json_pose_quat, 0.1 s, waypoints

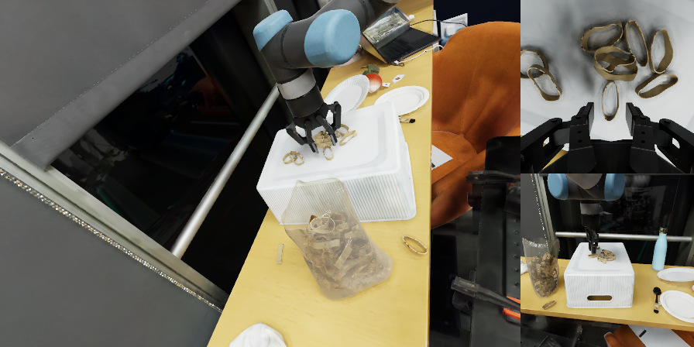R 638 -46 198, 0 0 -100, -78 -62 0, 37. Camera 303 371 583, 69 -44 -57, -72 -51 -48
{"arm": {"position": [0.638, -0.046, 0.198], "rotation": [0.001, -0.900, 0.436, 0.000], "gripper": 0.037}}

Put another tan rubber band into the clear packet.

{"arm": {"position": [0.638, -0.046, 0.189], "rotation": [0.001, -0.900, 0.437, 0.000], "gripper": 0.038}}
